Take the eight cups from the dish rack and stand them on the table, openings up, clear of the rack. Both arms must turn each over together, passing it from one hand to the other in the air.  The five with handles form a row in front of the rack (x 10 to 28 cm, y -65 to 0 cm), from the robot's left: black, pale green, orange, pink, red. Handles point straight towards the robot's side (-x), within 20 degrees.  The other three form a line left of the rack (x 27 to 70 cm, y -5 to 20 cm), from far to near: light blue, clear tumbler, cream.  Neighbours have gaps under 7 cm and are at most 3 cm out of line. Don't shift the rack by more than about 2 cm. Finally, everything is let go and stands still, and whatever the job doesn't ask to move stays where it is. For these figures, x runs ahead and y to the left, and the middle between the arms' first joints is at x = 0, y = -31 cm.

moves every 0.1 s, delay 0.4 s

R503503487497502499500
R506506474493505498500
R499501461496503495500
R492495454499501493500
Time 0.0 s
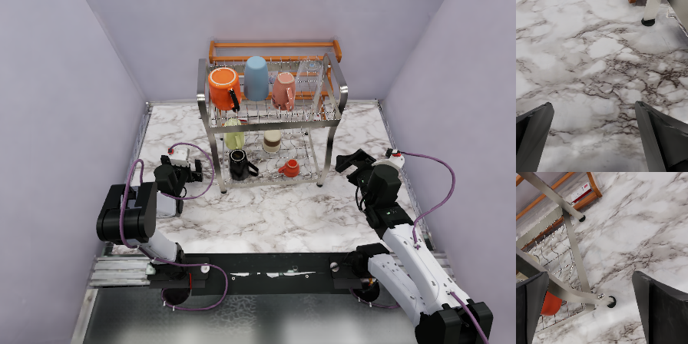C561 R580672354507528596584551479088 L434700372507524597600503492089

R472489465505495492500
R460488479509491491500
R447492492510487490500
R440495499511486489500
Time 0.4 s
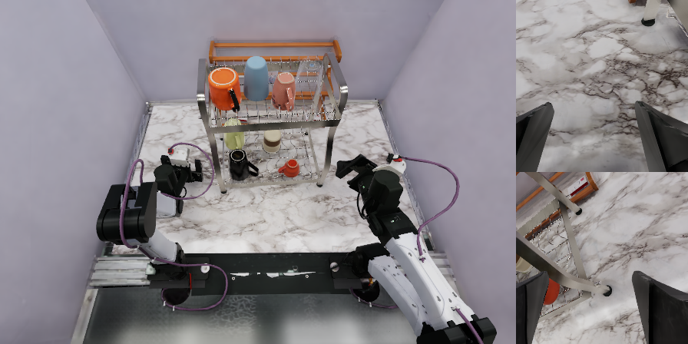C561 R577670345505528596586548482088 L434700372507524597600503492089

R434487503513486490500
R428478504516485492500
R425477505517485494500
R424477505517485495500
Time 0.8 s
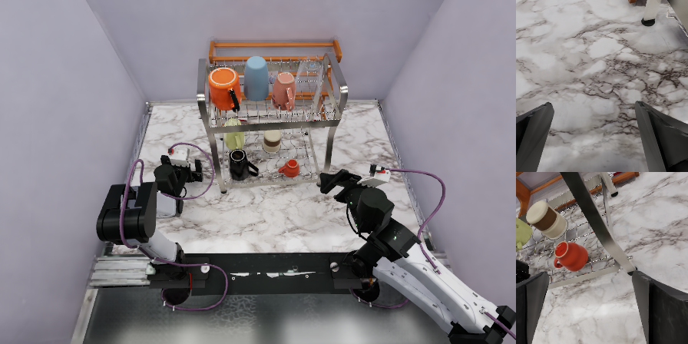C561 R559669337485522597591541505088 L434700372507524597600503492089

R423479507517485495500
R421475508517484497500
R421476514517485498500
R420480516516485498500
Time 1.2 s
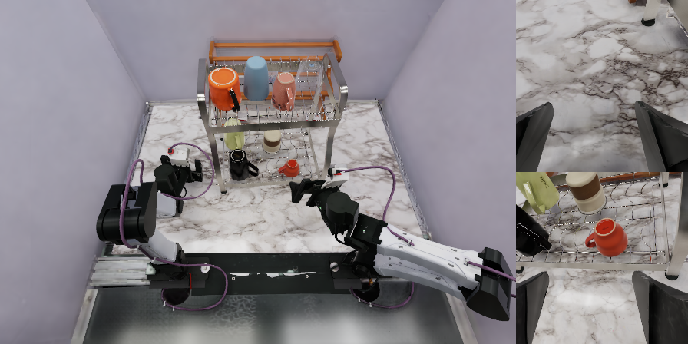C561 R536675336467521592593523528088 L434700372507524597600503492089

R426485523514487499500
R432488527513489499500
R453491525509493500500
R471494523505497501500
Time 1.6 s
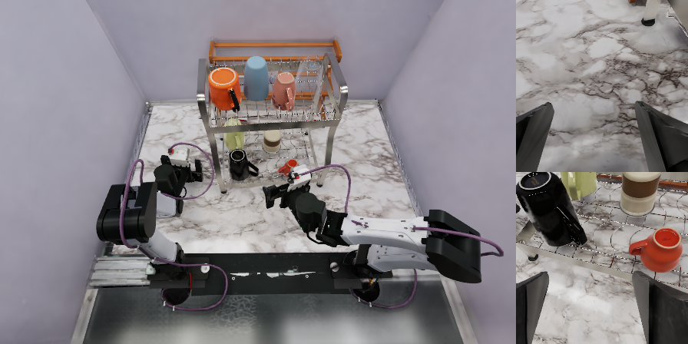C561 R514679339455518587589508545088 L434700372507524597600503492089

R487490517504500503500
R492486513503501504500
R493484508504500505500
R493482507504500505500
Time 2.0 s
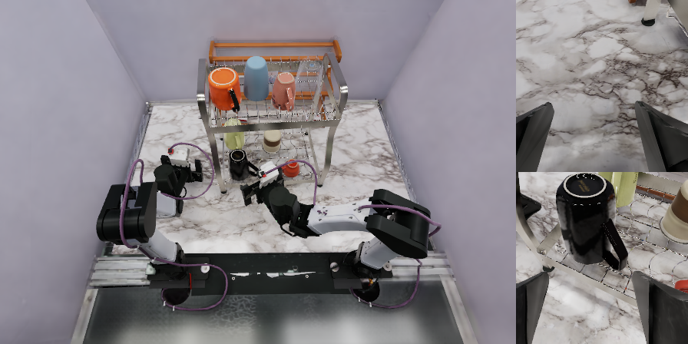C561 R498684345447517583584500554088 L434700372507524597600503492089

R494483507504501505500
R494484507503501504500
R495486507503501504500
R497490505502501503500
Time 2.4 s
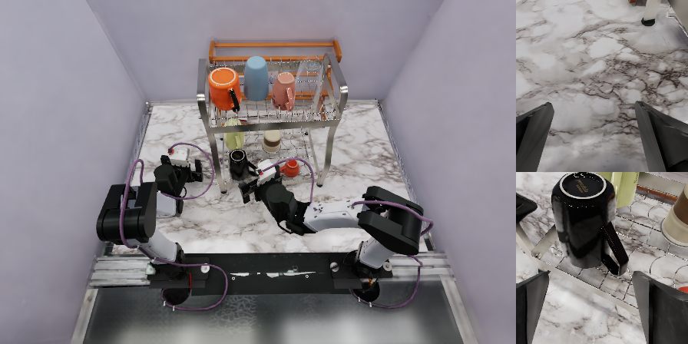C561 R498684346448517584585499553088 L434700372507524597600503492089

R499497503
hold
hold
hold
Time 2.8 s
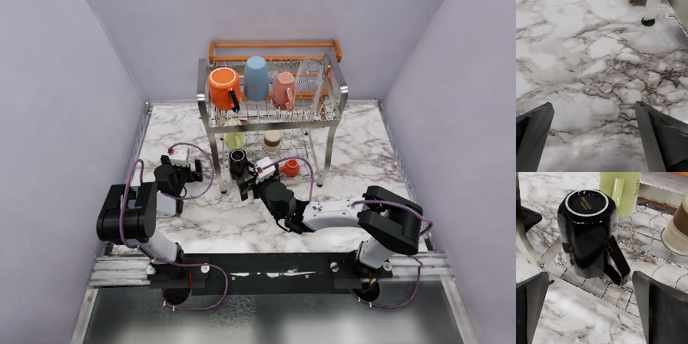C561 R496680348448512584585501553088 L434700372507524597600503492089

hold
hold
R495502506498500499500
R490503512497500497500
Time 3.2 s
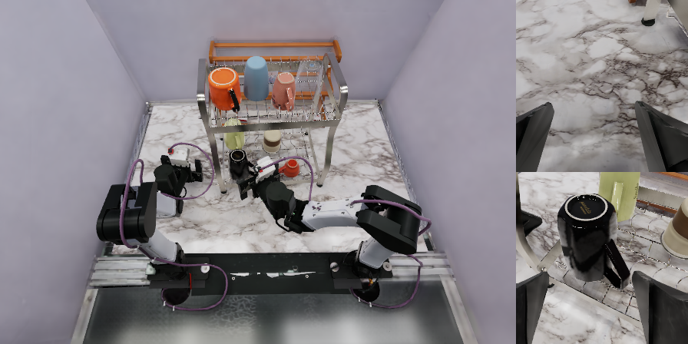C561 R496680348448512584585501553088 L434700372507524597600503492089

R485505519495500496500
R485511521493501494500
R484515520493500494500
R484517520493500494500
R484516519494499496500
R485514520495499497500
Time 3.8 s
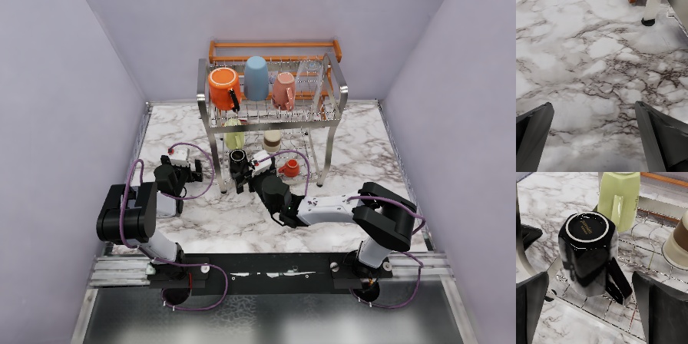C561 R492677354449512585586502551088 L434700372507524597600503492089

R488512518496499499500
R489511517497500499500
R494513510497500499500
R497514505496500498500
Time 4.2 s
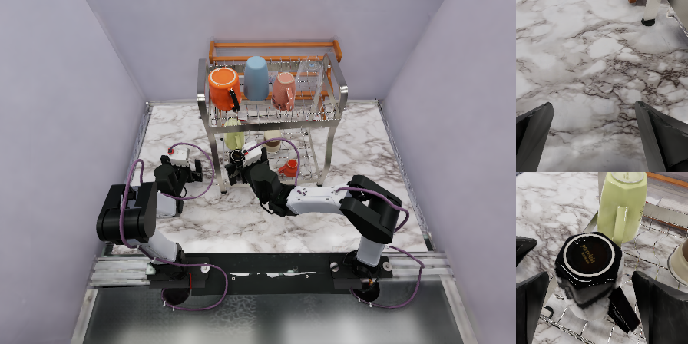C561 R486679362450515585586500550088 L434700372507524597600503492089

R500512500496500498500
R500509499497500499500
R500507499497500499500
R500508499497500499500
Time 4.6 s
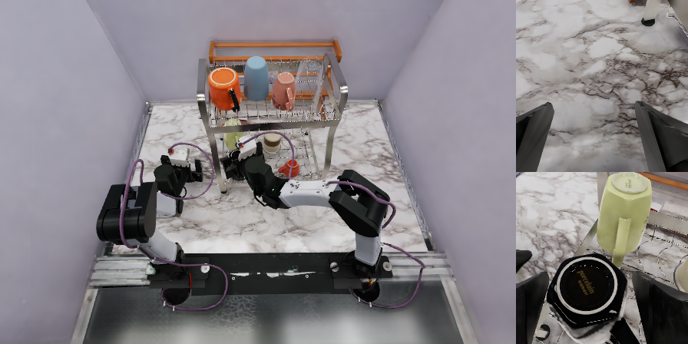C561 R483681367451516586587500550088 L434700372507524597600503492089

R500507499
R500507498497500499500
R501507498
R500506499
R500504499
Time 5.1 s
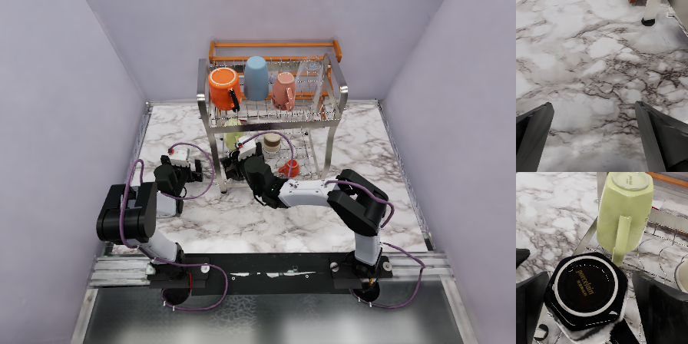C561 R483681367451516586587500550088 L434700372507524597600503492089

R500502499
hold
hold
hold
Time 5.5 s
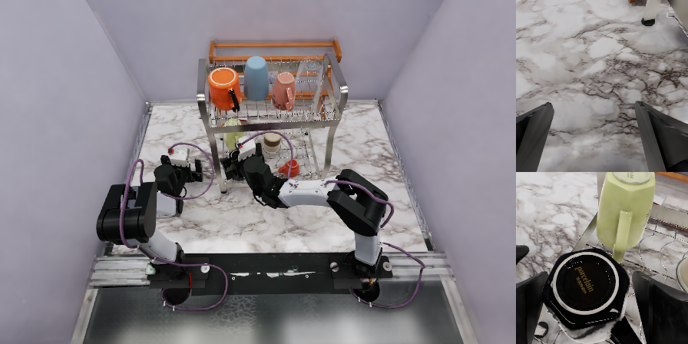C561 R483683367451519585587501550088 L434700372507524597600503492089

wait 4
R500499500501500501460 L500500500500500500460
R500498500501500501460 L500500500500500500460
R500498500501500501460 L500500500500500500460
R500498500500500501460 L500500500500500500485
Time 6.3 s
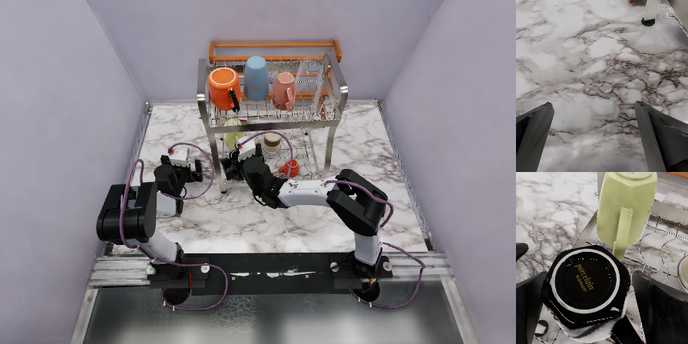C561 R483683366451519585587501550088 L434700372507524597600503492089

R500498500500500501460 L500500500500500500490
hold
hold
hold
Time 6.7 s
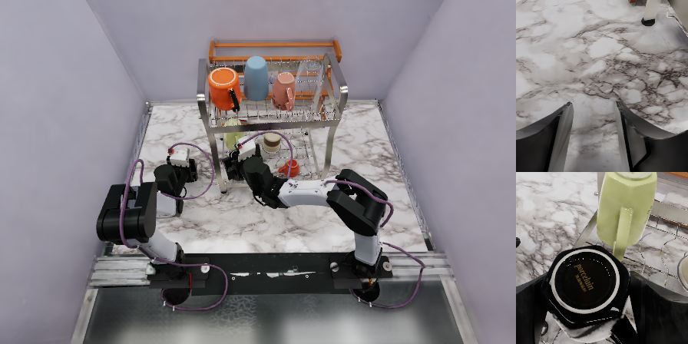C561 R483683366451519585587501550077 L434700372507524597600503492038

hold
R500498500501500501490 L501504497498501499500
R500496500502500502490 L503508494496502498500
R499476502507500508490 L509508487494505495500
R498455503512501513490 L515506481493508491500
R505441497517502518490 L523492471494513485500
R511428492521503523490 L528476465496516479500
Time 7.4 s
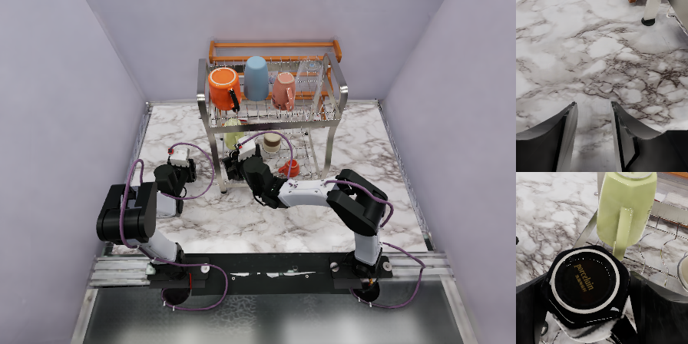C561 R483683366451519585587501550077 L434701372507525597600503492037

R523423479521503528490 L530465462498518477500
R532414471519505532490 L533465460497519476500
R532410461512503539490 L537465456495521474500
R529410457505502544490 L539463452493523472500
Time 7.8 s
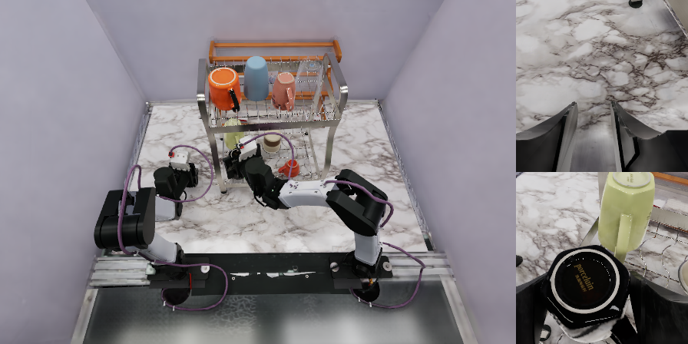C561 R484681366450512586587504550077 L437700365517529594599494484037

R525421456496500547490 L540458450494523472500
R524435457489499546490 L540455449494523473500
R521447459484497545490 L542456450493523475500
R520455460481496543490 L541457451492523476500
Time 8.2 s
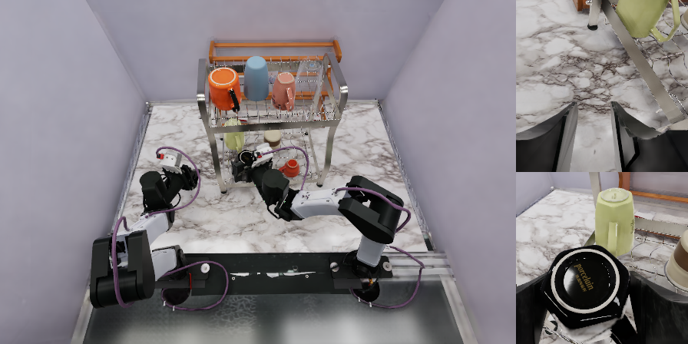C561 R492670357451495587585518549077 L445685356536518591592476469037

R518461462479495542490 L540457454491522478500
R517466463477495541490 L538454455492521479500
R516472464476494539490 L537452456493520481500
R515478465475494537490 L537452455493520482500
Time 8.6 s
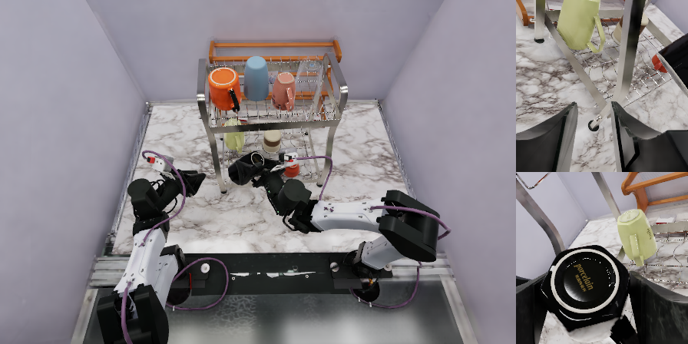C561 R497655344453487587570555546077 L455671343556507583577458452037

R515481466475494535490 L535451455494520483500
R515483467475494534490 L533451456494519483500
R515483468477494532490 L529453457495518484500
R514483470479495530490 L527454458496517485500
